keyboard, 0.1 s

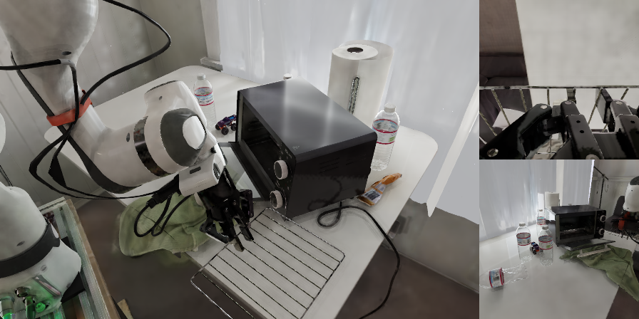R -33 536 402, 34 90 -27, 65 -1 76, 27. Camera 608, -5 62 78, 100 7 0

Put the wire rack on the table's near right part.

> d2 f6 s1 x27
